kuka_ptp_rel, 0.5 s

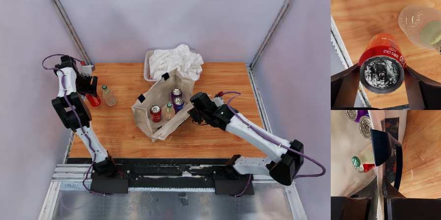R joints 47 69 60 -44 22 90, 246 -92 205, 65 14 -74, -55 -57 -60, 5. L joints 23 119 110 -66 13 32, 402 458 135, 30 -12 -94, -18 -98 7, 66. Camera -184 13 970, 50 2 -87, 1 -100 -2

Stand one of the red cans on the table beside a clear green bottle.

R: GRIP(0.0)
L: PTP_REL {A1 0.18, A2 1.03, A3 -3.74, A4 4.61, A5 0.28, A6 -0.21}
L: GRIP(25.1)
